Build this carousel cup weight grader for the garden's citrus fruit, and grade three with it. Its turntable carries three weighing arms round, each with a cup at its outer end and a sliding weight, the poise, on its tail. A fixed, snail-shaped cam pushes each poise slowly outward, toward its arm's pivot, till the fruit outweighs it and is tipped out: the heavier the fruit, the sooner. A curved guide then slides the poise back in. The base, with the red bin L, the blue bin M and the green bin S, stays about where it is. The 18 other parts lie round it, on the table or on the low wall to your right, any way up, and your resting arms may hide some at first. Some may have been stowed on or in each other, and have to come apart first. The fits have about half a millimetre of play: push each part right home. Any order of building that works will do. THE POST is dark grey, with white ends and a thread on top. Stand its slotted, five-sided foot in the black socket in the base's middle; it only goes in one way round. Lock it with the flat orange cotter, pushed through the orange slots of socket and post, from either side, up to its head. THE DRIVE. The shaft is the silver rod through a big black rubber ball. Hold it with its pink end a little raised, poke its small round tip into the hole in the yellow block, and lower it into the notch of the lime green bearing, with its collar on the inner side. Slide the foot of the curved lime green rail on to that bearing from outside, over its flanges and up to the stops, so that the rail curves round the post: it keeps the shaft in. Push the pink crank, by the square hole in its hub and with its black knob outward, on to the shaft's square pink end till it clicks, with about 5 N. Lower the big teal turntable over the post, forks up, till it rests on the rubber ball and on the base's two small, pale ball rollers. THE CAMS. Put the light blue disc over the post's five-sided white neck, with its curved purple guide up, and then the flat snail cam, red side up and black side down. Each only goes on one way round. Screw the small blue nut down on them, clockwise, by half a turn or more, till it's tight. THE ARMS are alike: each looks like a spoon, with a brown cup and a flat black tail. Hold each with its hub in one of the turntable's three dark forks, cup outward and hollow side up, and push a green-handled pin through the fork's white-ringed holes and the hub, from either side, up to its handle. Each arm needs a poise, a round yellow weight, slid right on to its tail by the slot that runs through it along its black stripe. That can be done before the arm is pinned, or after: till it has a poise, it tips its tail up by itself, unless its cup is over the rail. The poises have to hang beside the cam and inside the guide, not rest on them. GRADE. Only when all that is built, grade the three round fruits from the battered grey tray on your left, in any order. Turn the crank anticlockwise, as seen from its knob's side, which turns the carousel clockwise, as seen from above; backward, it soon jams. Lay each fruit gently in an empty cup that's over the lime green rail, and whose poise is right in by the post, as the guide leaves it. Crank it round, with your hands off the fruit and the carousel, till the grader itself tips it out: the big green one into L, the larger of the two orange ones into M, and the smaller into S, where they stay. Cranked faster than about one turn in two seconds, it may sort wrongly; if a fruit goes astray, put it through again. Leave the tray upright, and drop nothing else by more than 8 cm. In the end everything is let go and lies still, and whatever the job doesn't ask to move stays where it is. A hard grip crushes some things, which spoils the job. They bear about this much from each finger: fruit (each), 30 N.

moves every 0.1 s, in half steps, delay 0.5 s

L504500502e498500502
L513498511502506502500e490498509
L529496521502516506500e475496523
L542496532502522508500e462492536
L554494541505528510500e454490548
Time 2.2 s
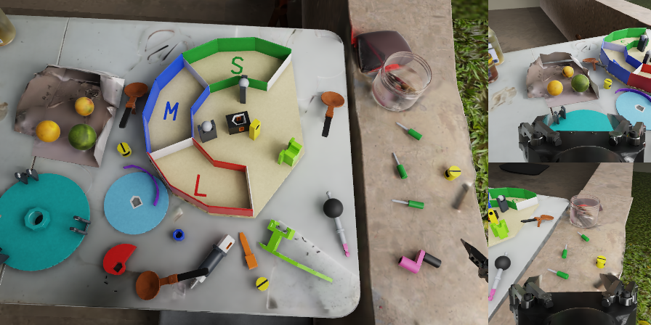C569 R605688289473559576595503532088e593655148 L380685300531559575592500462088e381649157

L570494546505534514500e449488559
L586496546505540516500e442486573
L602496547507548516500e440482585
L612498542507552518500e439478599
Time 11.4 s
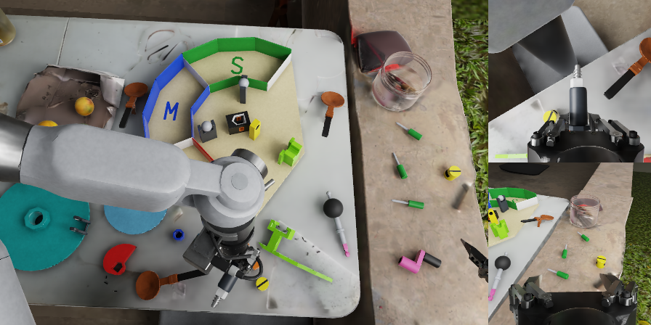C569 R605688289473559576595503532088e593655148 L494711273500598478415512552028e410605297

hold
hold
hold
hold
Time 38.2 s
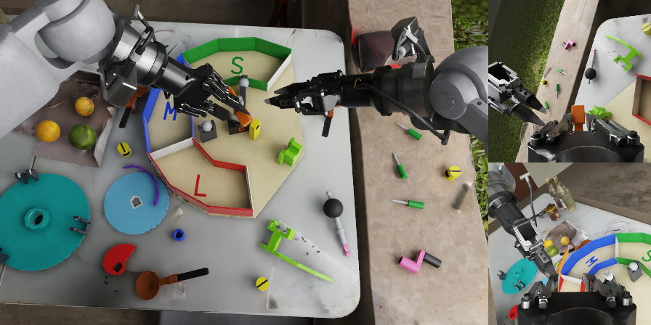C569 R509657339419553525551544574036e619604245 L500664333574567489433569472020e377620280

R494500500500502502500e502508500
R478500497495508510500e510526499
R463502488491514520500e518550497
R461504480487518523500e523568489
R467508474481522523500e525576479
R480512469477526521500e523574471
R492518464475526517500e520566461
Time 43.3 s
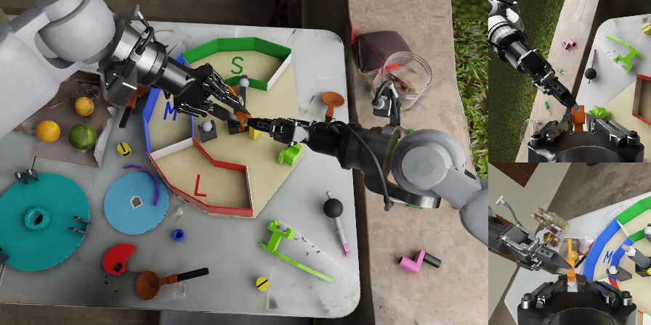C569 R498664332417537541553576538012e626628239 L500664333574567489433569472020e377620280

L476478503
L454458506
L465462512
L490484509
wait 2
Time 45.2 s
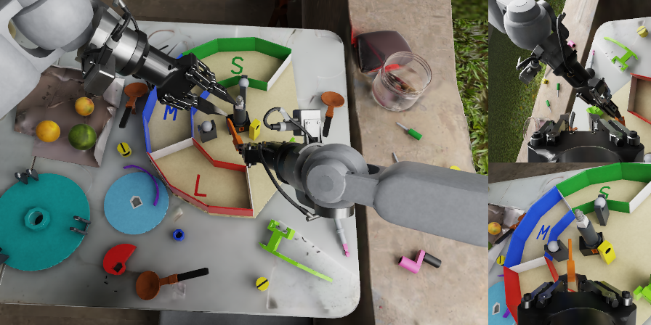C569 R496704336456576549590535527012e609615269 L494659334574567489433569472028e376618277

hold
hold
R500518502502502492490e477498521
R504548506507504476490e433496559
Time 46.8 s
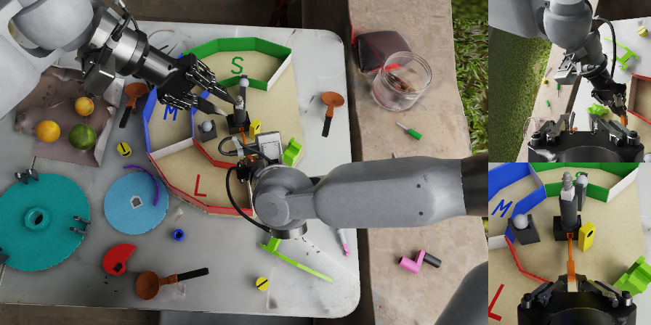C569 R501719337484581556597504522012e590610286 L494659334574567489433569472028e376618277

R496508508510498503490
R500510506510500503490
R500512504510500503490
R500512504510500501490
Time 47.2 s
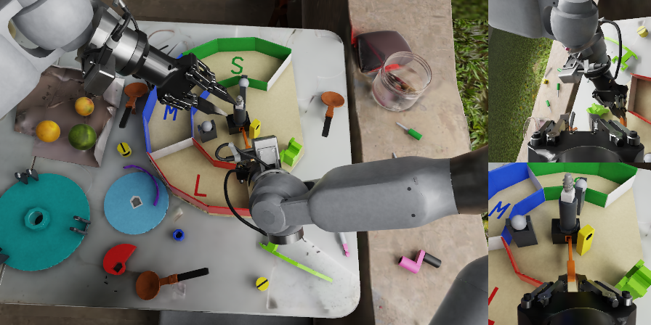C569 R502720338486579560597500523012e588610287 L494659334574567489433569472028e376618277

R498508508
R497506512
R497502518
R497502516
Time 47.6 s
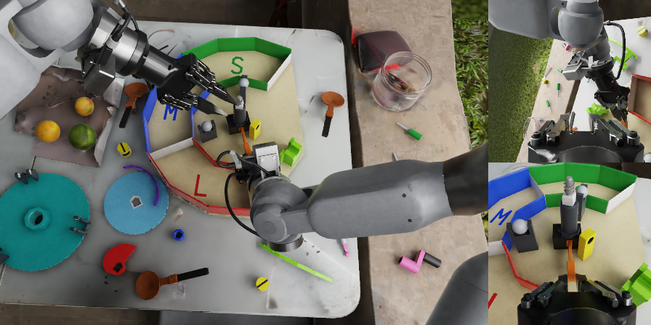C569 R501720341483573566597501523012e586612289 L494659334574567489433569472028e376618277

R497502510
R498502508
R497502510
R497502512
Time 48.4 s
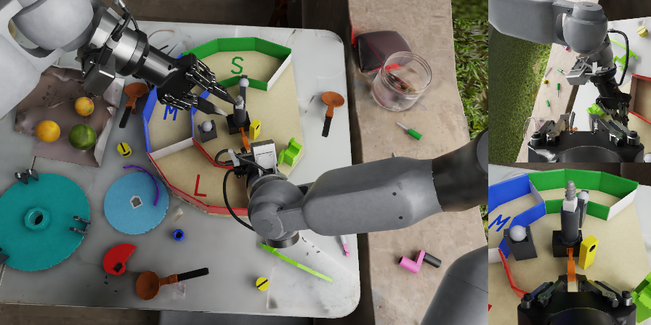C569 R500721345483571569597500523012e584614290 L494659334574567489433569472028e376618277

R500504508
R498502508
R498502508
R500502508
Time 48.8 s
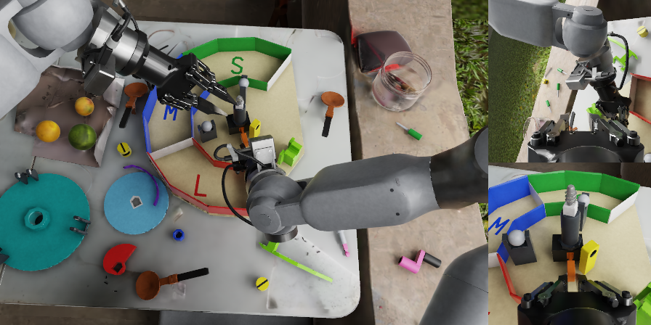C569 R499721348483571569597500523012e584614291 L494659334574567489433569472028e376618277

R500502508
R498502508
R498504508
R500502506
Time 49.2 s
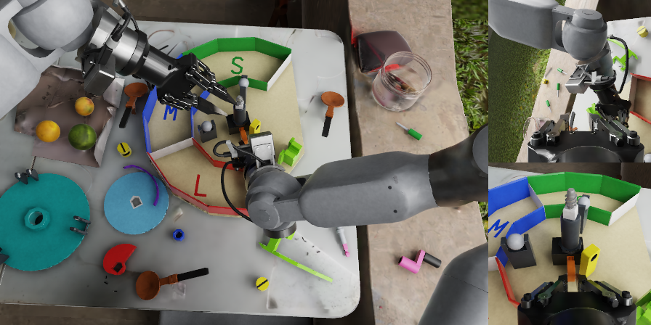C569 R499721349483571569597500523012e583614291 L494659334574567489433569472028e376618277

hold
hold
hold
hold
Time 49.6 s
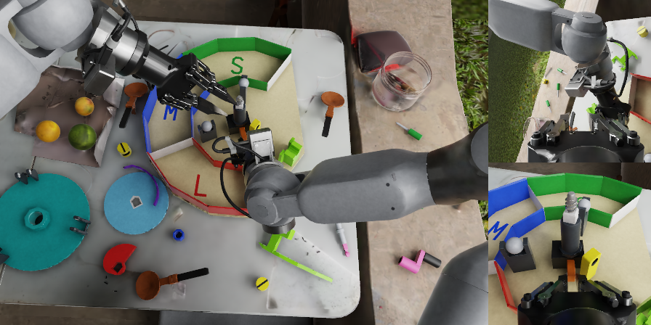C569 R498721351483571568597500523012e583614291 L494659334574567489433569472028e376618277

hold
hold
hold
R500502502500500500514
R500502502500500500508
R500502502500500500506
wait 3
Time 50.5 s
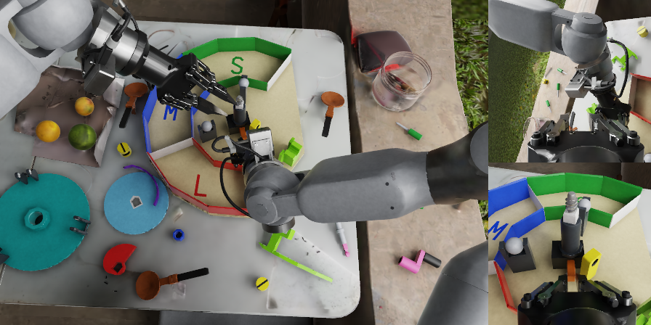C569 R498722351483571568597500523012e583614291 L494659334574567489433569472028e376618277

R503480480
R508462462
R506434470
R501420488
R498408502
R498410500
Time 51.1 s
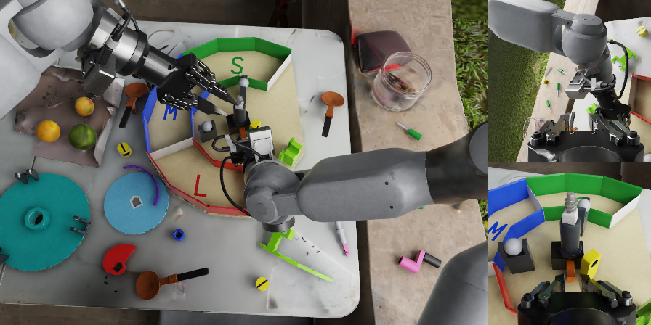C569 R498721351484571568597500523020e583614291 L494659334574567489433569472028e376618277

R498444500
R498480500
hold
hold
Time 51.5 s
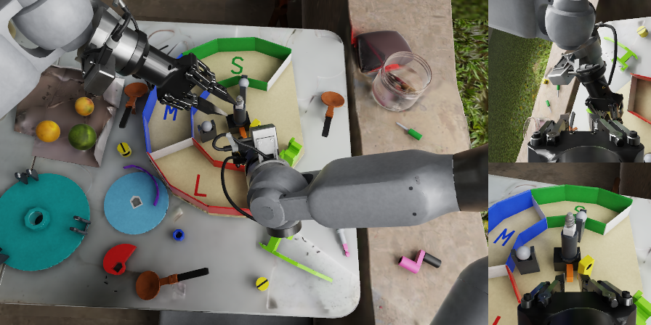C569 R499709347484572568597500523020e587607286 L494659334574567489433569472028e376618277

hold
R506500498e502494496
R516496499504498500500e503478486
R528490499510496503500e505458472
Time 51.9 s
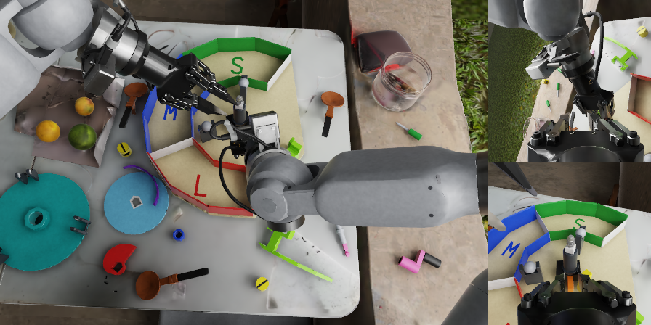C569 R499699347483571568597500524020e590601282 L494659334574567489433569472028e376618277

R542484494512494503500e508442458
R553478489514494503500e509430446
R561468483516494505500e507424434
R563462475516492507500e510424424
R562456469514494509500e510432418
R556454463513496511500e510440418
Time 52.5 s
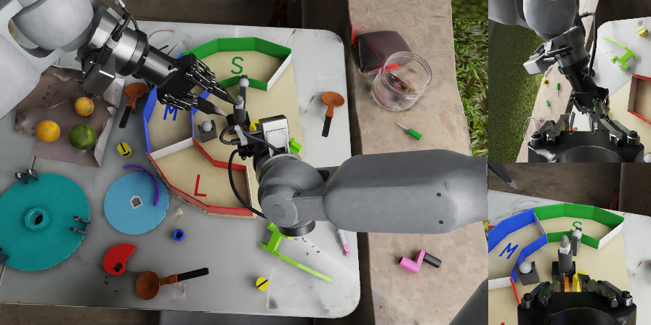C569 R503698347481568571597501526020e590596278 L494659334574567489433569472028e376618277

R544452462513496511500e508450422
R534458462511496511500e508462430
R524464469510496508500e507474444
R513480481504498506500e504484464
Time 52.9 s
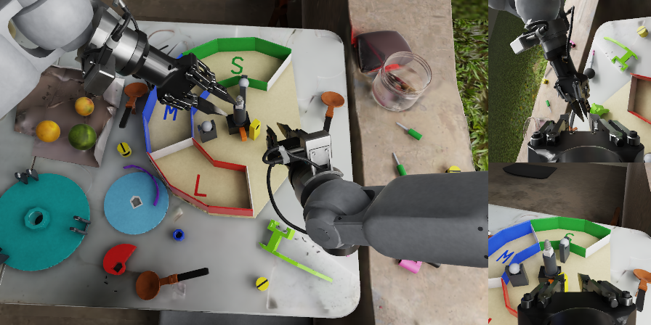C569 R514691343474558577595503531020e592581265 L494659334574567489433569472028e376618277

R504490492e501494486
R502496498
hold
hold
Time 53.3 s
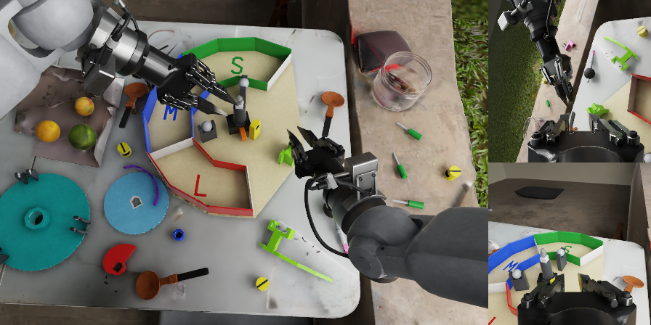C569 R522682336467548581594507534020e594572251 L494659334574567489433569472028e376618277

hold
R508508496e502502500
R531532488494500500500e512508495
R558566471484500499500e525516487
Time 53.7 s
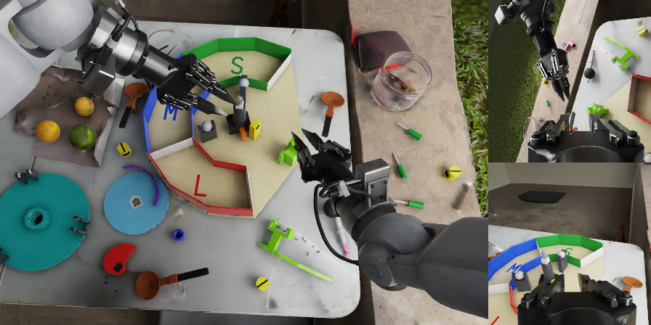C569 R523680335465547581593509535020e594571247 L494659334574567489433569472028e376618277

R582592454476500499500e535522480
R594610433472500499500e539526478
R593618409468502502500e541530478
R580616390466502504500e539532478
R562602387468500506500e533530480
R543578402474500507500e525524483
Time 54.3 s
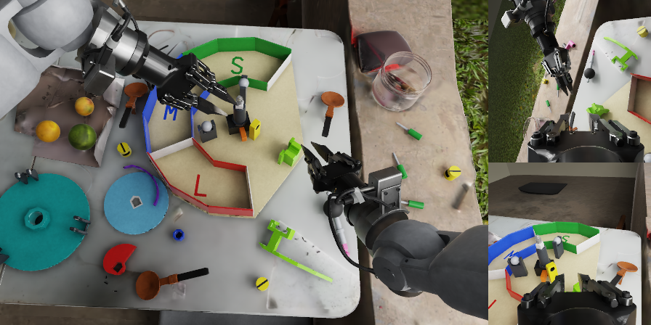C569 R529687331464551578593511536020e597572246 L494659334574567489433569472028e376618277

R529546439484500503500e515514489
R513518477494500502500e506504494
R506502498
hold
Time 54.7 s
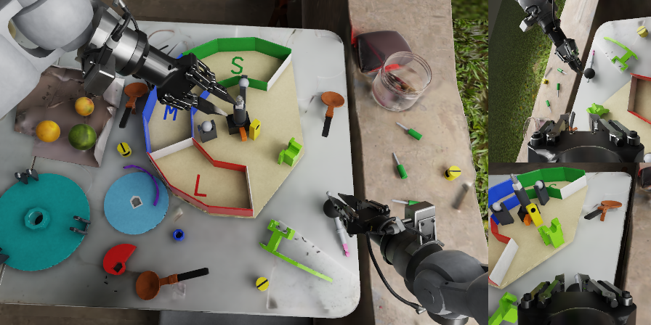C569 R546713309462568562592522533020e605578241 L494659334574567489433569472028e376618277

hold
hold
hold
hold
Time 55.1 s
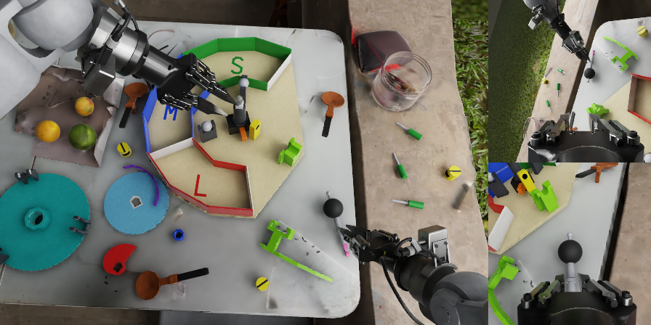C569 R551721298459573555591528530020e608581239 L494659334574567489433569472028e376618277

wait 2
R498504504502500494506
R496508506502502492506
R486508501502500494500
R488508501502500494500
R488506501502502494500
R488506501
R488506501
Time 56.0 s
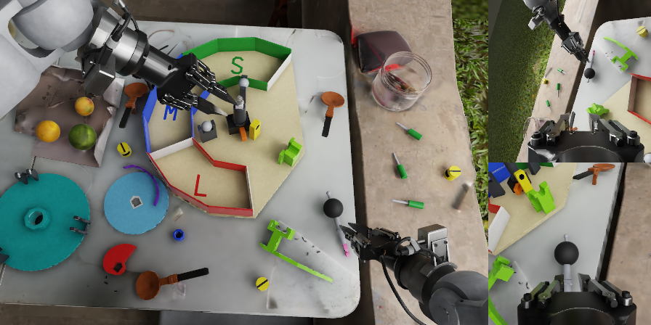C569 R552721299462574556592525530023e608582240 L494659334574567489433569472028e376618277

R494506504
R496508506
R496508504e512516497
R496508504e512516497
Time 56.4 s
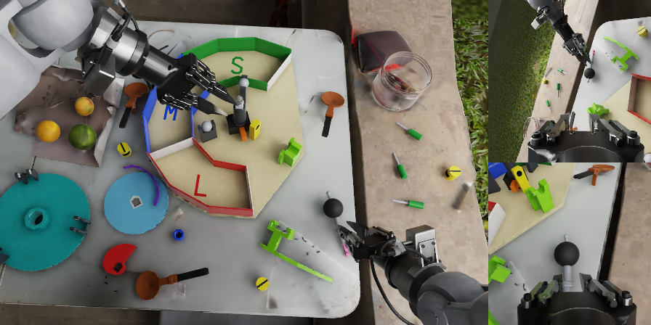C569 R551723300466574558594519529025e609584242 L494659334574567489433569472028e376618277

R496508506
R496508506
R498506504
hold
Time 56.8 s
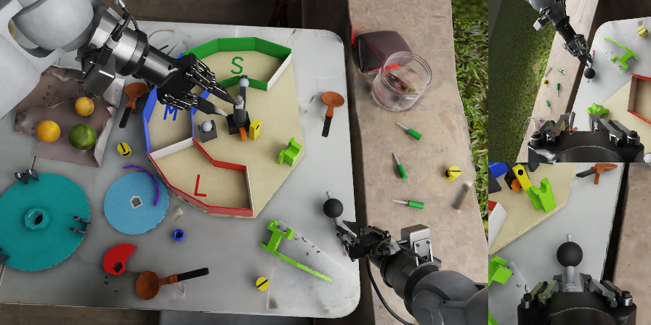C569 R549724301466574558594520529025e611586243 L494659334574567489433569472028e376618277

hold
hold
hold
R498500500500500500475
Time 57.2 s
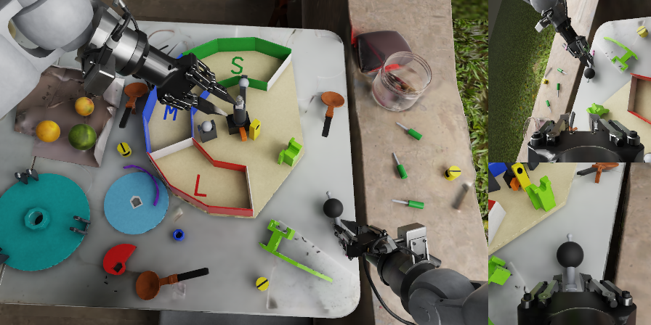C569 R549726302466574558593520529025e612589243 L494659334574567489433569472028e376618277

R498500500500500500475
R498500500500498500485
R500500500500500500489
R500500500500500500489
R500500500500500500489
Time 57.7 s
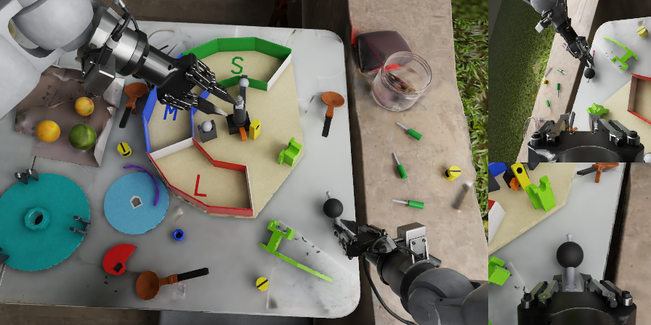C569 R549726302466574558594520529020e612589243 L494659334574567489433569472028e376618277

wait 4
R500494500
R500490500
R499488512
R499490522
R501490528
R501464516
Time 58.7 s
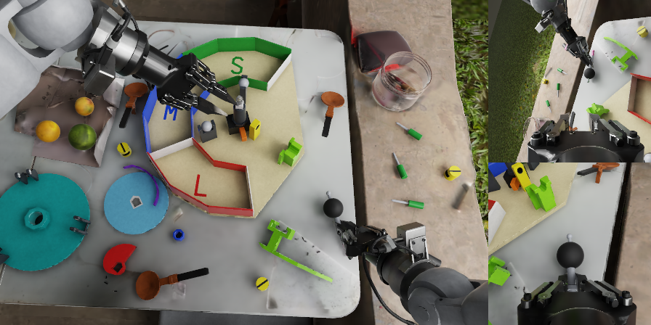C569 R549726302466574558593520530012e612589243 L494659334574567489433569472028e376618277

R502436506
R498422502
R498424502
R498422502
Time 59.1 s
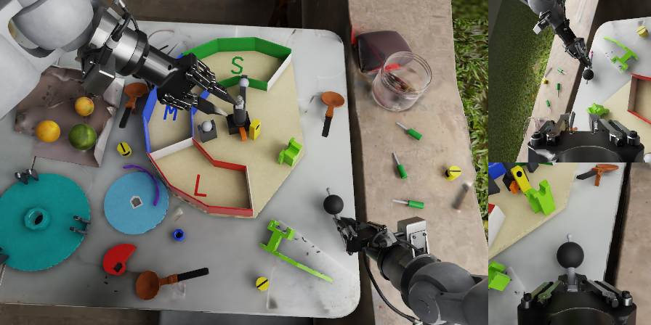C569 R549724304466575557593520529012e612588243 L494659334574567489433569472028e376618277

R498422502
R498454502
R500484502
hold
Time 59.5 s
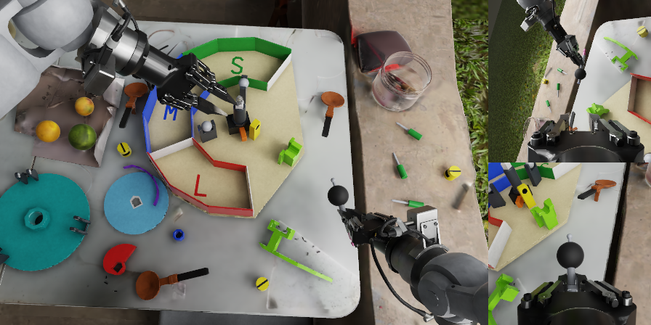C569 R549712306466575557593520529012e605576235 L494659334574567489433569472028e376618277

hold
hold
R504500504500498498490e496496506
R511504519499490490490e483490521
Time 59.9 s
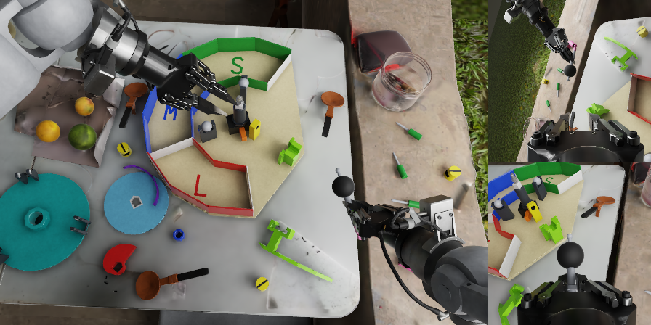C569 R549701306466574558593519530012e597566224 L494659334574567489433569472028e376618277

R518506543495478478490e468482544
R517502567496468470490e455480566
R504498586496462468490e442482583
R479500597494460468490e435488595
R451500602494458470490e431498603
R419502594493456474490e429508601
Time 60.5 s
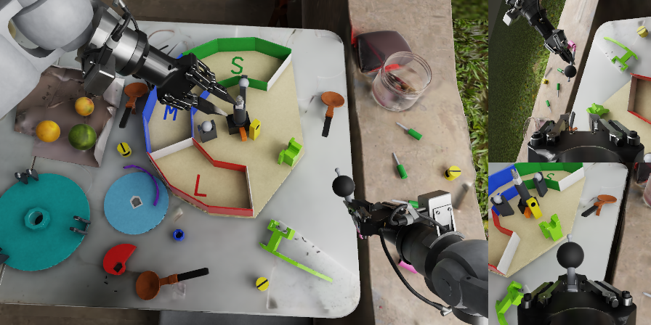C569 R550702308467577554593516534012e594565228 L494659334574567489433569472028e376618277

R400504581493460480490e433516593
R393506563495468488490e442520579
R408506545494476492490e455520560
R441504525496484496490e474514537
